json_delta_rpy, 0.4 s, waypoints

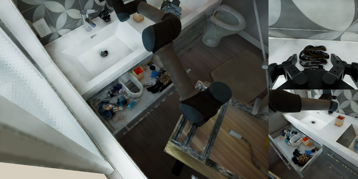R 993 10 45, 52 4 -86, 7 -100 0, 85. Camera 4 596 983, 33 -31 -89, -65 -76 2

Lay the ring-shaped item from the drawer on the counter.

{"arm": {"position": {"x": -66.5, "y": -11.6, "z": 92.8}, "rotation": {"roll": 0.0, "pitch": -0.5, "yaw": 0.0}, "grip": 0.61}}
